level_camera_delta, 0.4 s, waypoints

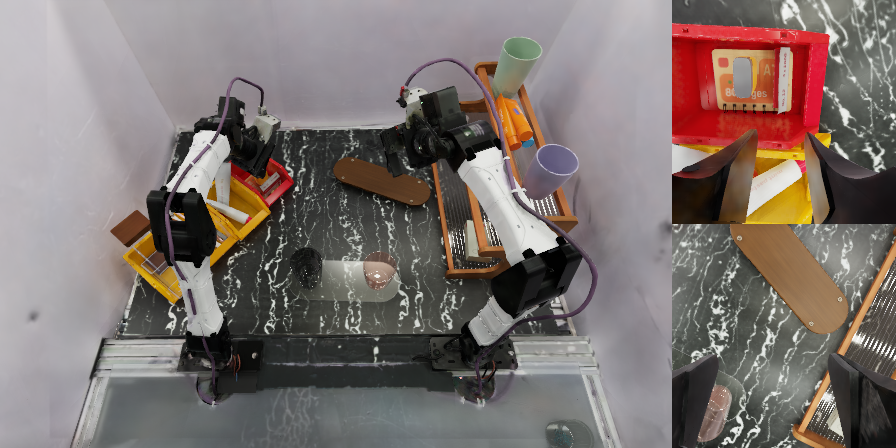R 149 668 563, -30 71 64, 90 0 43, 89. L -236 813 651, 28 87 42, 82 2 -58, 35. Camera 947, -2 86 50, 100 2 0

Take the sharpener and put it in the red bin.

R500500500500500500499 L475434473517470494514
